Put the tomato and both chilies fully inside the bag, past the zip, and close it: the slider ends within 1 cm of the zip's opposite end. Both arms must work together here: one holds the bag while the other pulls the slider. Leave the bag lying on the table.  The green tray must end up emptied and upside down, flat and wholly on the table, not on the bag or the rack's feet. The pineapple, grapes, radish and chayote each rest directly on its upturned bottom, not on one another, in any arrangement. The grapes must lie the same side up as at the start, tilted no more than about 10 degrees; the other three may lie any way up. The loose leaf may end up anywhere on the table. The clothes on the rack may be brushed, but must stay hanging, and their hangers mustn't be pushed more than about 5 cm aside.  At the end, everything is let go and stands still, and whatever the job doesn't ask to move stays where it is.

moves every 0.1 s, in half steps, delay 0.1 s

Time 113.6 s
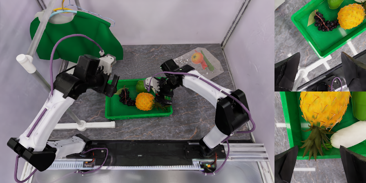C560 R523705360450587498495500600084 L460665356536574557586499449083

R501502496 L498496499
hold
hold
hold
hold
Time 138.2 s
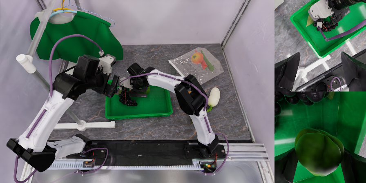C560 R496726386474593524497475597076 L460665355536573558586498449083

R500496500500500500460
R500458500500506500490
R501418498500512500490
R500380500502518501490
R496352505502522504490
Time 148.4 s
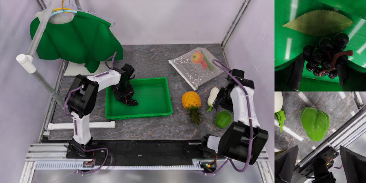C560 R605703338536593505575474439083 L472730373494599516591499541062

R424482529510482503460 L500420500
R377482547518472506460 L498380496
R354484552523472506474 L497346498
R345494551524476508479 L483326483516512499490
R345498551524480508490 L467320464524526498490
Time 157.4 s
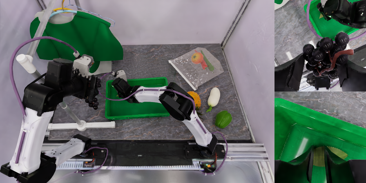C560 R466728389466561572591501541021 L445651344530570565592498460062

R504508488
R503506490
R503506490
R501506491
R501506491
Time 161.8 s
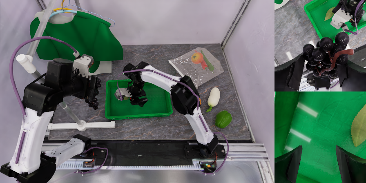C560 R493721361477592469447515584068 L445651344530570565592498460062

R453456558524494528500
R448458561526498529500
R449460560524502528500
R457468553521502525500
R466478540516502519500
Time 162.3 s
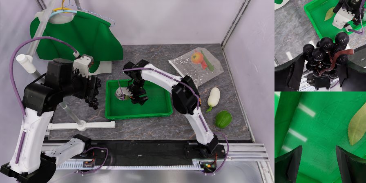C560 R490717365472592472444507582068 L445651344530570565592498460062

R475486524511502513500
R481486513509502509500
R487488508505500506500
R495492504
R500492500
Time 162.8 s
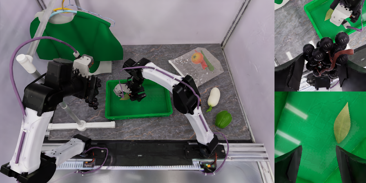C560 R487717369467591477444501583068 L445651344530570565592498460061

R501492498
R501492498
R501494498
R501494498
R501496498
hold
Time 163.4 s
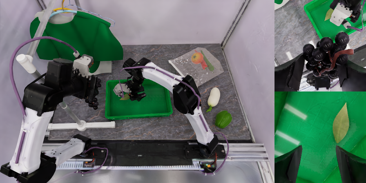C560 R487716369466591477444500583068 L445651344530570565592498460061

hold
hold
R502502497
R502502497
R502502497
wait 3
R482506519496508505500
R461512541493516510500
R445524552491518513500
R446554550486520509500
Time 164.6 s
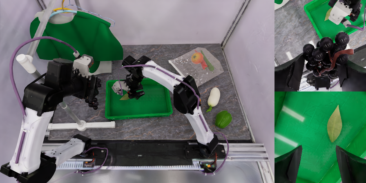C560 R481710374458589481447493584068 L445651344530570565592498460061

R466586530483514500500
R474594516485510494500
R483570507491506496500
R488548506494504498500
R492534501
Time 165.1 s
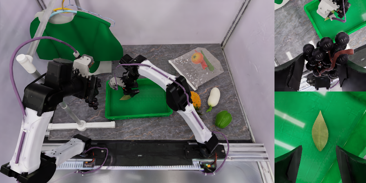C560 R478719378457588478452498588068 L445651344530570565592498460061

R492532501
R493532503
R493532503
R493532503
R496526502
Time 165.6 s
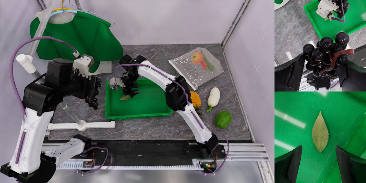C560 R477722378457587477452500588068 L445651344530570565592498460061

R496514502
hold
R499494502
R500496500
hold
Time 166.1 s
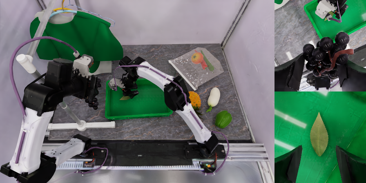C560 R477724378457587477453500588068 L445651344530570565592498460061

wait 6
R499516494
R494534491
R493544490
R486542492
R485528497
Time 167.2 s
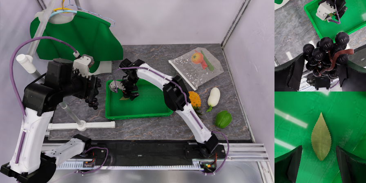C560 R477729377458588476453502588068 L445651344530570565592498460061

R487520498
R494518498
R496516495
R498518496
R498518496
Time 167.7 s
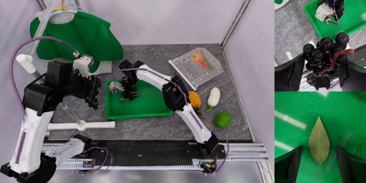C560 R476730378457587477453500588068 L445651344530570565592498460061

R498518496
R498518496
R498516496
R498516496
R498516496
R498516496
R498516496
R498516496
R498516496
R498516496
R498516496
R498508496
R498502496
R498502496500500497495
R498502496500500497495
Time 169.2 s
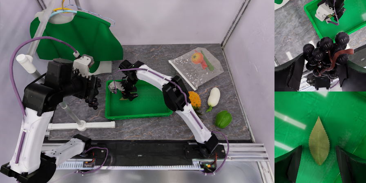C560 R476730377456587477453500588067 L445651344530570565592498460061

R498502496500498497495
R501502498500500497495
R504502501500500497495
R506502502500500497495
R506502502500500497495
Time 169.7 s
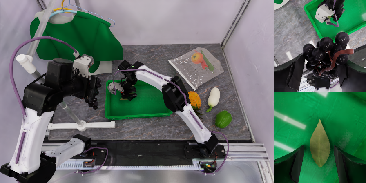C560 R475730377456587477452500588059 L445651344530570565592498460061

R505502504500500497495
R502502504501500498495
R502500504501500498495
R505500504501500498495
R505502504501500498495
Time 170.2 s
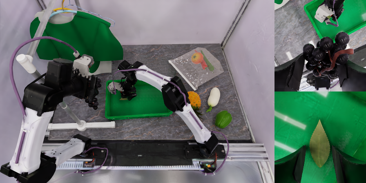C560 R474730377457587477453500588051 L445651344530570565592498460061

R503500502501500498495
R503502502501500498495
R503500502501502498495
R503502502501500498495
R503500502500500500495
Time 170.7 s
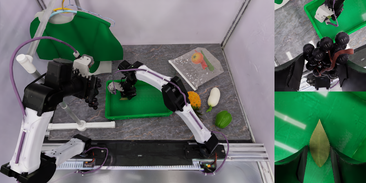C560 R475730377457587477453500588043 L445651344530570565592498460061

R502500501500500500495
R502500501500500500495
R500500500500500500495
R500500500500500500495
R500500500500500500495
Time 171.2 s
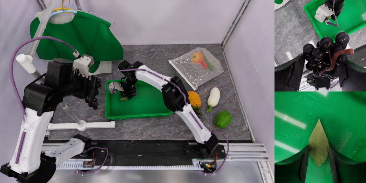C560 R475730377457587477453500588039 L445651344530570565592498460061

R500500500500500500508
hold
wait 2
R501476498
R501450498
R501426498
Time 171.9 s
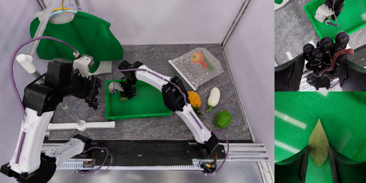C560 R475729377458588477453501588039 L445651344530570565592498460061

R498408499
R501430496
R506462492
R509490487495500496500
R505498489
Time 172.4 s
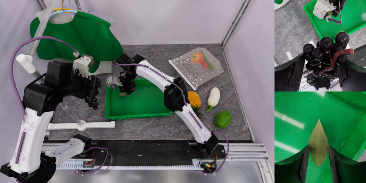C560 R475718378457588478453499588039 L445651344530570565592498460061

R501494496
R498492496
R498492496
R497492498
R498492499
R497492498
R498492499
R498492499
R498492499
R498492499
R509458501496506509500
R518422506493514517500
R537408527491528523500
R555400547491540526500
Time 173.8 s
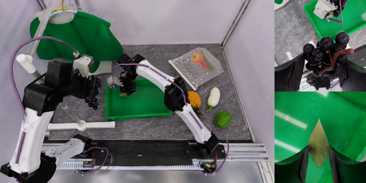C560 R477714377455586477456501590039 L445651344530570565592498460061

R575428581495556524500
R580460605500566524500
R582490619499572522500
R581498627504574522500
R576490637508574523500
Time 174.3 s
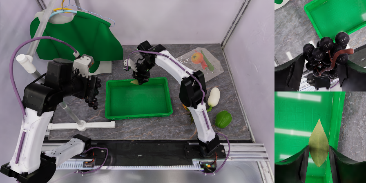C560 R496708394442581495494502600039 L445651344530570565592498460061

R576484637511576523500
R578476641512576521500
R583476641513578519500
R571498628512566514500
R559524609509556509500
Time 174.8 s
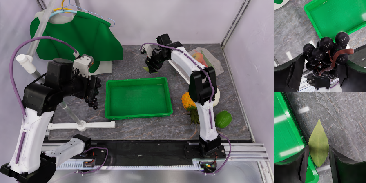C560 R514707417438575524538502592039 L445651344530570565592498460061

R537560586504538501500
R520596568499526494500
R512616555497518490500
R511608553500516490500
R508570550506512495500
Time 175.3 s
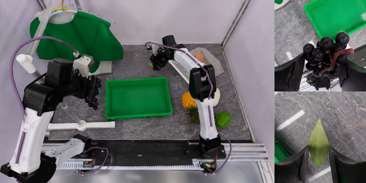C560 R519723425445578529552505585039 L445651344530570565592498460061

R505542548513510499500
R503518544514506501500
R502510538514506501500
R503512530510506500516
R504514525508506499516
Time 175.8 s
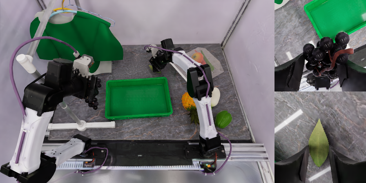C560 R519726428445577532554503584042 L445651344530570565592498460061

R505516521506504499513
R506518519504504498500
R505518516
R503516512
R514466501
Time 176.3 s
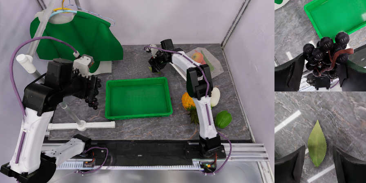C560 R519729430446577534555501584055 L445651344530570565592498460061

R523416492
R516380477505496504495
R505350466505490506495
R450356436505466516495
R399384407504442525495
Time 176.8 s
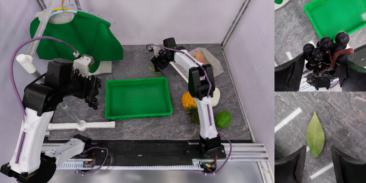C560 R523719428447578534556502583050 L445651344530570565592498460061

R358426375499422532495
R333458349493408534495
R329470337490404535495
R339474337489404536495
R391478381491430530495
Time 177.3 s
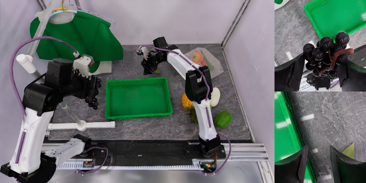C560 R496712408426567504513508599042 L445651344530570565592498460061

R438482425492456521495
R478486455492476514495
R494484474493486510500
R496484478494488508500
R496484478495490506500
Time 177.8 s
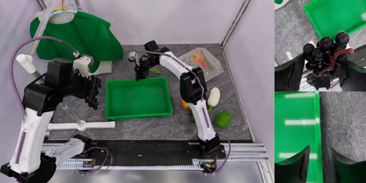C560 R488711400422562490496510599036 L445651344530570565592498460061

R496486482495492506500
R497490488496494505500
R497492493
R498494499
hold
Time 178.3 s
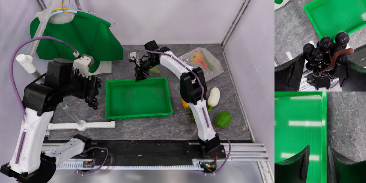C560 R487710398421559485491512599036 L445651344530570565592498460061

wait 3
R503540510501504498500
R505576516
R505596516
R507606510
R505578506
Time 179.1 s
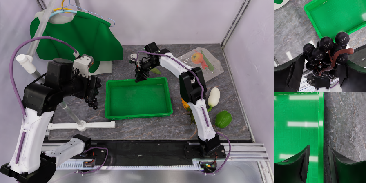C560 R488718399421559486492513599036 L445651344530570565592498460061

R502544504
R499518504504502501464
R502514501503502500464
R504514498501502498476
R504514498502502497491
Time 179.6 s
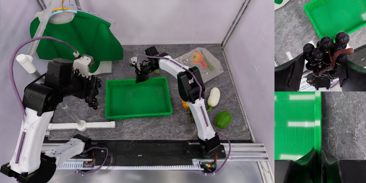C560 R488722400420558486492513599010 L445651344530570565592498460061

R504514498501502496491
R506514499501502496491
R509486501509504494491
R509456501519504494491
R512412501540504497491
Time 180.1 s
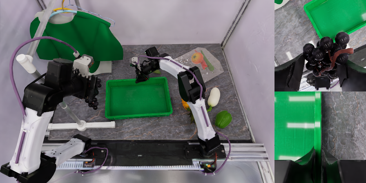C560 R488722400419558488493511599010 L445651344530570565592498460061

R512368504557504497491
R515320511585504502491
R509280521606502507491
R515268531621502511491
R521264542631504511491
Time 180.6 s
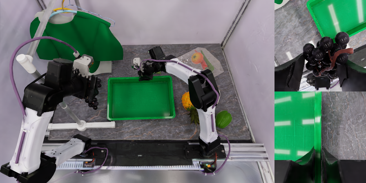C560 R494703395422562510495477597010 L445651344530570565592498460061

R525286548635506511491
R528302547638508511491
R523328546641506510491
R521342552646506507490
R520356561648508503490
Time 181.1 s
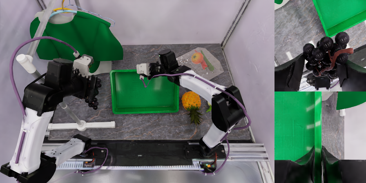C560 R500683394420543542497428569013 L445651344530570565592498460061

R519366563645512501488
R518378557629514499486
R519388548612516499484
R517404542586516498482
R513422534560514499482
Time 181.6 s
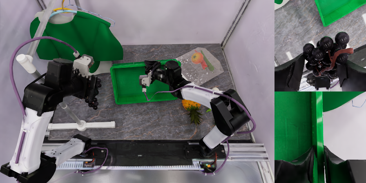C560 R501675398419513557499402520017 L445651344530570565592498460061

R511434525543512499484
R509442521532512501486
R509448519529510501487
R509448519526510502487
R507450517526508502490
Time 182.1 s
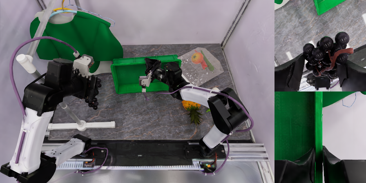C560 R502673400421509560498401511013 L445651344530570565592498460061

R503454512520506502490
R501458508516502505490
R498462503511500505490
R496466499507498507491
R496468499505498506491
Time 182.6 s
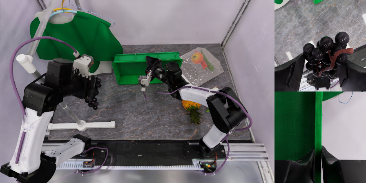C560 R503671402423506564496400505010 L445651344530570565592498460061

R496468499505498506491
R494470498504496508491
R494470498504496508491
R494472498503496507491
R495478496503496507491
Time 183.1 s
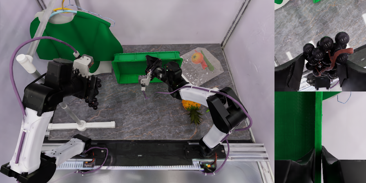C560 R503669403423505564496400503010 L445651344530570565592498460061

R498484496
R499490494
R499492494
R499492494
R499492494
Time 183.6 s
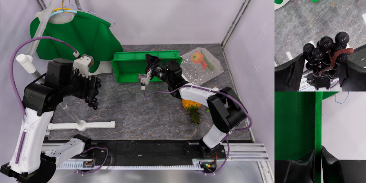C560 R503668402423504563498400504010 L445651344530570565592498460061

R501492496
R501494498
R501496498
hold
hold
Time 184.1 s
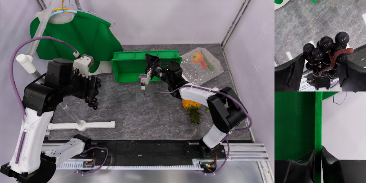C560 R502668402422502563499400503010 L445651344530570565592498460061

hold
R502508487508502499491
R502514474516502499491
R503526458527502497491
R503540445534502495491
R500546438539502494491
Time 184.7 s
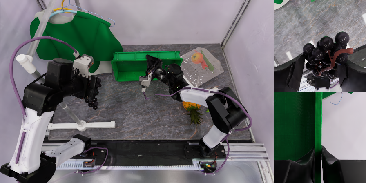C560 R503669398422496563500400494010 L445651344530570565592498460061

R499546440544504494491
R500548448544504494491
R503552455539506494491
R507540470528508496491
R508528481518508496491
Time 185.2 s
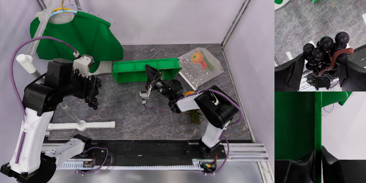C560 R502674389421483559500404472010 L445651344530570565592498460061

R509524491509508494491
R507522493506508495491
R505524494506506495491
R505526494504506495491
R505524494504504495491
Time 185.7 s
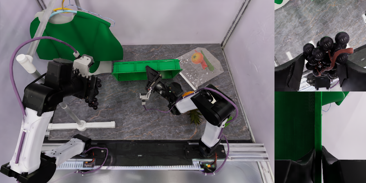C560 R503675388422481560500405469010 L445651344530570565592498460061

R502518494
R501516498
R502514501
R502514504
R502512504
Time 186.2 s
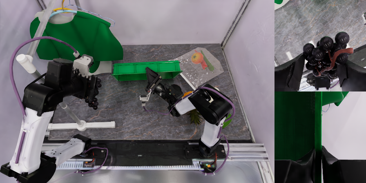C560 R503676387422479559499406466010 L445651344530570565592498460061

R502512504
R501512506
R501512506495502496491
R499512504495500496491
R499512504495500496491
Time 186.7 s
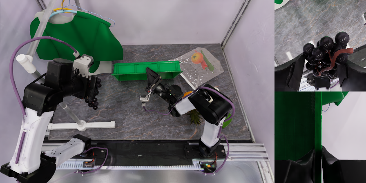C560 R503676387423479560499406466010 L445651344530570565592498460061

R498512503495500496491
R498512503495500496491
R498512503495500496491
R498512503495500496491
R498504499484502505514
R499496494473504513507
R501496488466510513517
R497506480459514510508
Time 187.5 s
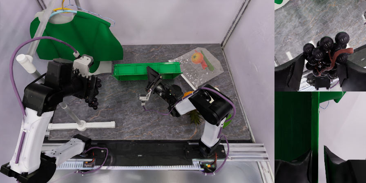C560 R504674387426479564499405468020 L445651344530570565592498460061

R497530453455516507520
R498552432454518506513
R500576418446518506524
R501592420439520503515
R507590439432516502526
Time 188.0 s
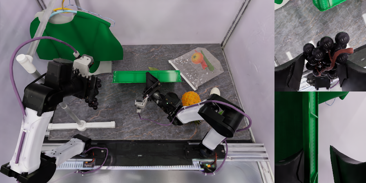C560 R502677374433491573498401485054 L445651344530570565592498460061

R513592458424514502516
R513600468414510502525
R511618471406506501515
R503632468402504498511
R498636462402502498500
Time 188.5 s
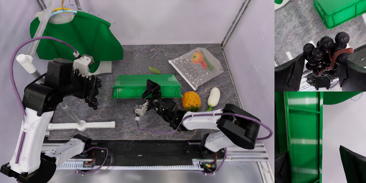C560 R504689368437519575497403523084 L445651344530570565592498460061

R496628455414502499500
R496614448426502503500
R495596445445502505500
R494582446461502506500
R493578448476500505500
